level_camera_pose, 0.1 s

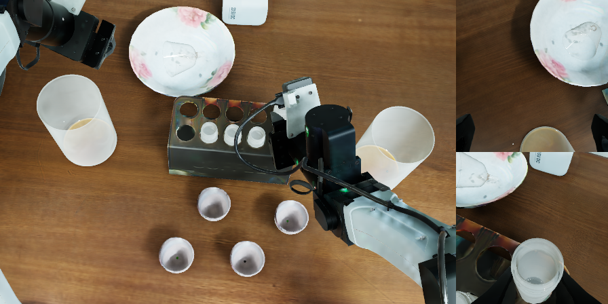R 125 750 376, -26 54 80, 94 -4 34, 28. L -193 665 465, 22 87 44, 90 0 -44, 87. Camera 856, 4 92 38, 100 -4 0
R531687344474554580594496534028 L452666366522587544590500456087

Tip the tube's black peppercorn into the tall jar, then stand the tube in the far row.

R531689344472555579594498535023 L452666366522587545590500456088
